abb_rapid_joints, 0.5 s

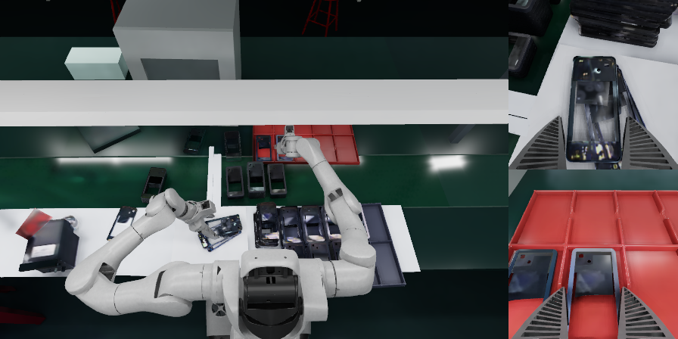R joints -22 -17 -39 -64 75 -54 -46, 750 -142 27, 58 -1 -81, -1 -100 0, 75. L joints 86 73 -2 -139 -16 54 -60, 329 194 33, 8 -39 -92, -97 -23 1, 90. Camera -172 48 1279, 53 -2 -85, -2 -100 1
T_ROB_R: MoveAbsJ [-21.6,-16.9,-38.9,-64.4,75.0,-54.0,-46.2], vmax, fine, tool0;
T_ROB_R: g_MoveTo 75.1;
T_ROB_L: MoveAbsJ [86.0,73.2,-2.1,-139.3,-16.3,54.5,-60.0], vmax, fine, tool0;
T_ROB_L: g_MoveTo 90.0;

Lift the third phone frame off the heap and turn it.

T_ROB_R: MoveAbsJ [-21.6,-16.9,-38.8,-64.4,75.0,-54.0,-46.2], vmax, fine, tool0;
T_ROB_R: g_MoveTo 90.1;
T_ROB_L: MoveAbsJ [86.7,73.2,-2.7,-139.2,-16.1,53.6,-60.0], vmax, fine, tool0;
T_ROB_L: g_MoveTo 63.4;
